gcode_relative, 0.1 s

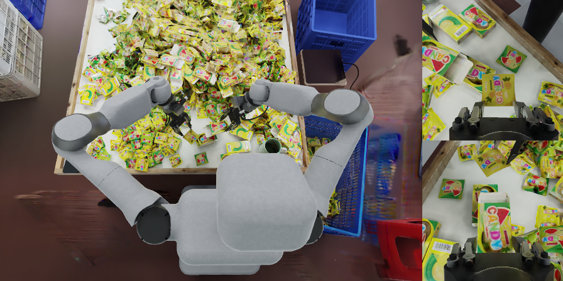R 439 -8 76, -17 49 -86, 94 33 0, 55. L 401 162 93, -27 -29 -92, -75 66 1, 46. Camera 5 52 1214, 30 0 -95, -1 -100 0

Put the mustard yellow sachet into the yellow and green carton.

T1 G91 G1 X0.0 Y0.0 Z0.0 A0.0 B0.0 C0.0 S14.6
T2 G91 G1 X-0.3 Y-3.4 Z0.3 A0.4 B0.1 C3.8 S2.2
